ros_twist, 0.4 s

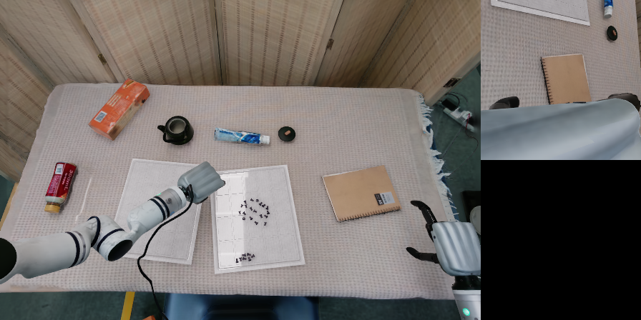R 332 -424 196, 49 42 -77, 85 -5 52, 103, tips -18 69 145, -20 159 147, -29 79 93, -42 84 75, -56 85 63. L 458 77 107, -12 -12 -99, 65 -76 1, 16, tips 6 98 114, 25 117 142, 24 81 82, 39 86 72, 57 83 68. Camera 208 -20 875, 42 1 -91, -2 -100 -2

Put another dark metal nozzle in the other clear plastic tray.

right_twist: {linear: {x: 0.000, y: 0.000, z: 0.000}, angular: {x: 0.00, y: 0.00, z: 0.00}}
right_gripper: {position: 0.103}
right_thumb: {thumb_x: 0.000, thumb_y: 0.000, thumb_z: 0.000}
right_index: {index_x: 0.000, index_y: 0.000, index_z: 0.000}
right_middle: {middle_x: 0.000, middle_y: 0.000, middle_z: 0.000}
right_ring: {ring_x: 0.000, ring_y: 0.000, ring_z: 0.000}
right_little: {little_x: 0.000, little_y: 0.000, little_z: 0.000}
left_twist: {linear: {x: -0.004, y: 0.132, z: -0.029}, angular: {x: 0.00, y: 0.01, z: -0.06}}
left_gripper: {position: 0.024}
left_thumb: {thumb_x: 0.000, thumb_y: 0.000, thumb_z: 0.000}
left_index: {index_x: 0.000, index_y: 0.000, index_z: 0.000}
left_middle: {middle_x: 0.000, middle_y: 0.000, middle_z: 0.000}
left_ring: {ring_x: 0.000, ring_y: 0.000, ring_z: 0.000}
left_little: {little_x: 0.000, little_y: 0.000, little_z: 0.000}
